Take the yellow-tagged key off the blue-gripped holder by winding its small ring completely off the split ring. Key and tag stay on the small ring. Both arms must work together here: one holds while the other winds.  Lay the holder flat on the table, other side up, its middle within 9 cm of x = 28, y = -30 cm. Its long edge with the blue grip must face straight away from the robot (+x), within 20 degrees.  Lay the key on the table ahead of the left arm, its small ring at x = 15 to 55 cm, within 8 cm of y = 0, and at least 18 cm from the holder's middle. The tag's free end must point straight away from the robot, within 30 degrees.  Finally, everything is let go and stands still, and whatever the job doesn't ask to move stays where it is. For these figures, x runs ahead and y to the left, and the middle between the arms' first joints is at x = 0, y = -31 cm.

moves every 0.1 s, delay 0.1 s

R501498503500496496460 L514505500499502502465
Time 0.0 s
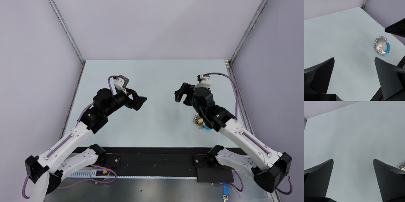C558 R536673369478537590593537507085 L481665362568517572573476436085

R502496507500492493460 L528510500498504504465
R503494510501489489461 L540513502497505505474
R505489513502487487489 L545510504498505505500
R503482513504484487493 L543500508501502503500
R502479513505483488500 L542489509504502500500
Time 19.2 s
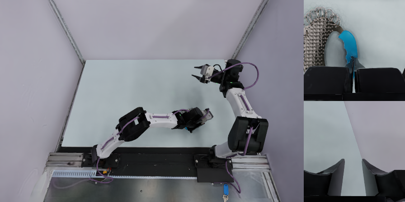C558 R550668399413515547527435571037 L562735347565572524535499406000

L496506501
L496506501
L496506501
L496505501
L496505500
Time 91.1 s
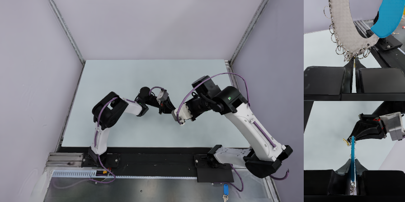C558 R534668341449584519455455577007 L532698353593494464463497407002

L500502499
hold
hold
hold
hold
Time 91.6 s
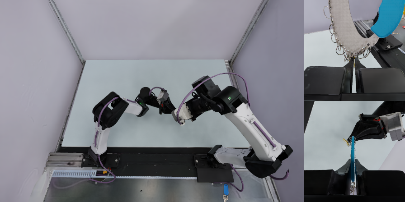C558 R534668341449584519455455577007 L532699353593494463463497407002

L500501500500499501514
L500501500499499501510
L500501500499500501509
R502503498
R505505497498500497495 L498500500
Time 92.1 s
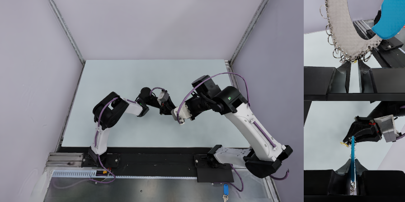C558 R532667342447582520456453576007 L533699353593494464463497407012

R505505497498500497495 L498500500
R506505497498501497495 L495501501
R505505496498500497495 L492501502
R505505496498500497495 L490502501
R505504497498501497495 L488502500
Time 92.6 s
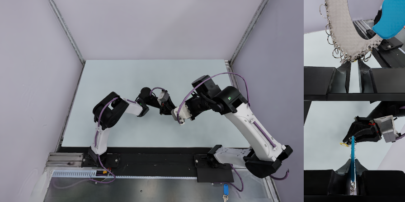C558 R532667342447582520455453576007 L533699353593495464463497407012

R504504498498501498495 L486503501
R503503499 L485501502
R502502500 L485500502
L485499502
L485499501
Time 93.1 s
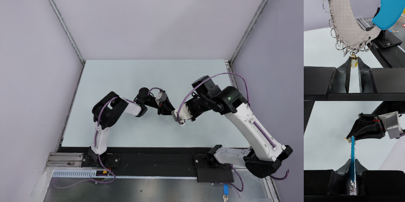C558 R533668341448583518454455577007 L530701353593495464463496407012

L485499501
L488499500
L491498499
L493497499
L493498499
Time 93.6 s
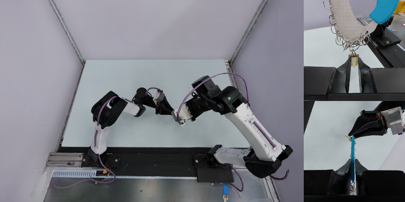C558 R533668341448584519454455577007 L527701354593495463463497407012

L494498499
L494498500
L497497500
L498497500
L500497499
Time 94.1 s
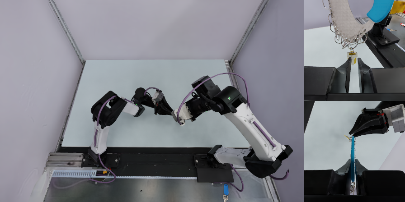C558 R534668341449584519454455577007 L526701354593495463463496407012

L500498500
L500498500
L500498500
L500498500
L500498500
L500498500
L500498500
L500498500
L500498500
L502497500
L504497500
L505498500
L507498500
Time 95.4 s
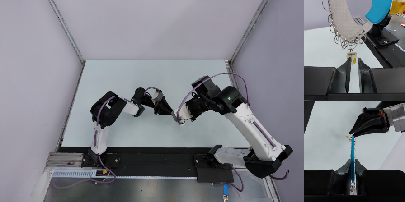C558 R534668341449584519455455577007 L525701354593494462462496407012

L508498499
L510497499
L509497501
L508496502
L508495501
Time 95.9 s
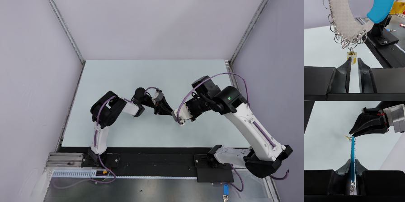C558 R534668341449584519455455577007 L526701354593495463463495407012

L508495501
L508495501
L508495501
L507495501
L505496502
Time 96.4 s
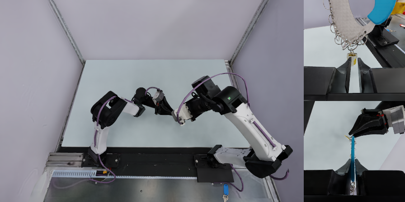C558 R534668341449584519455455577007 L527701354593495463463495407012

L502498502
hold
hold
hold
hold
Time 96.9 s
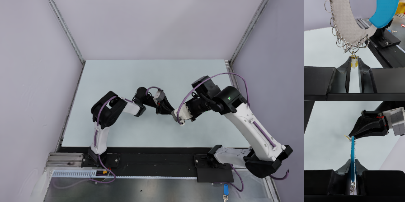C558 R534668341449584519455455577007 L528700354593495463463496407012

L501500500
L502500500
hold
hold
L501502499
L501502499
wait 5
L500501500500500500487
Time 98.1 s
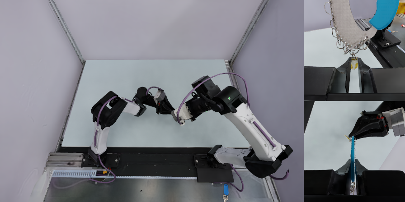C558 R534668341449584519455455577007 L528700354593494463463497407012

L500501500500500500487
L500501500500500500493
hold
hold
hold
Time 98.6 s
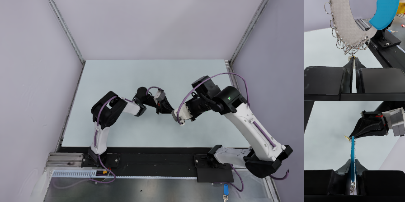C558 R534668341449584519455455577007 L528700354593494463463497407002

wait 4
L499500499502500505498
L498498498504500509498
R501500500500500501495 L497498498504500513498
R502499500501500503495 L497497498504500515498
R503500499501500504495 L497500498505500516498
R504500499501501505495 L496506496504500517498
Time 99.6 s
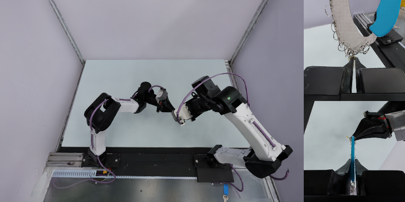C558 R534669341449584519455455577007 L528698355593503464464499407002

R503500498501500505495 L494508493503501518498
R501500498501499506495 L493507493503501518498
R500500499501499506495 L492505493503502517498
R500500499502499506495 L492503492504502516498
R500499499502499506495 L491501491504502516498
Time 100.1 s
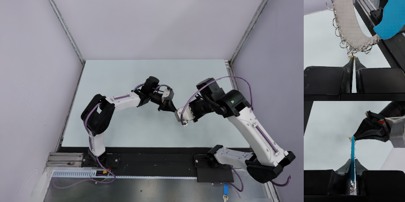C558 R536670341445581521460452578007 L529699356591525466466498406002

R500499499502498507495 L491500491504502516498
R500498499502498507495 L492499492503502516498
R499499499502498507495 L492500492503502516498
R497498499502497505495 L492503492501501512498
R497499499501497504495 L493506492499502508498
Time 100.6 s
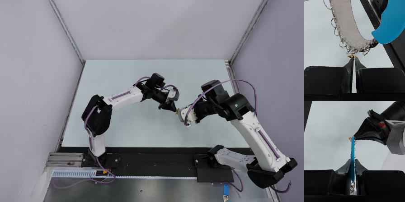C558 R537670340441577523464449578007 L529697356585543469466501406002

R497499500501498502495 L494508491497502505498
R497499501 L496505494497502502498
R497499500 L498502496497502501498
R497499500 L499501496497502500498
R497499500 L500500496497502499498
